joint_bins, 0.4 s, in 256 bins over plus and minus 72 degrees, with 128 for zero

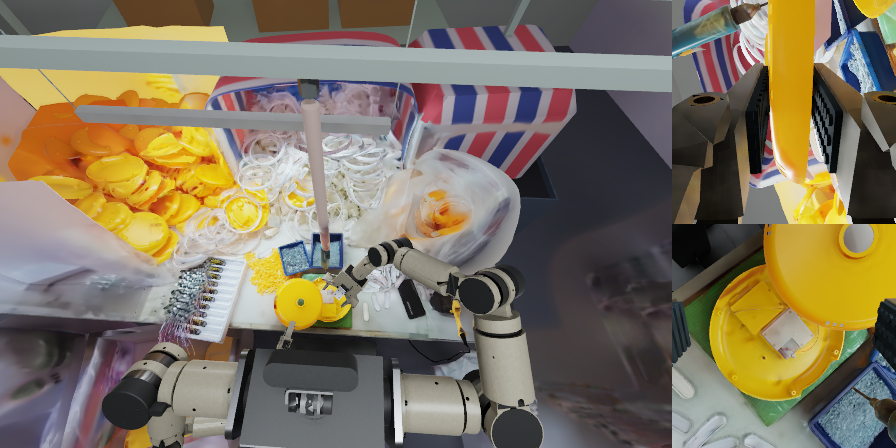R joints 28 101 126 69 -5 49 -115, 286 -16 241, -12 37 -92, 59 78 24, 76. L joints -44 -84 165 -92 142 69 5, 202 137 122, 97 -25 5, 14 34 -93, 17. Camera 33 -43 1219, 48 3 -88, 6 -100 0

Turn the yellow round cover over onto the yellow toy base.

128 128 128 128 128 128 128 255 114 113 123 148 123 116 88 0
